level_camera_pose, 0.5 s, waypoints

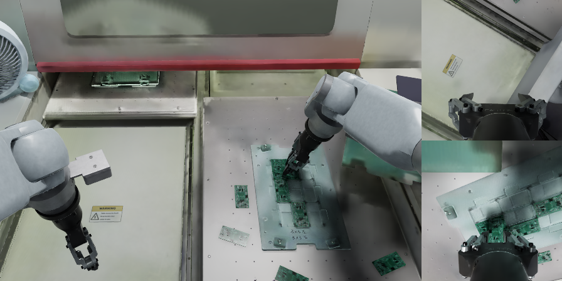R 203 779 564, -24 97 9, -34 0 -94, 33. L -244 678 296, 0 100 0, 51 0 -86, 100. Camera 857, 0 76 65, 100 0 0
R551695391476597509466500406033 L439670324500600500551500414100

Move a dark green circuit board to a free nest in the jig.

R556688378486598516428501431022 L439670324500600500551500414101
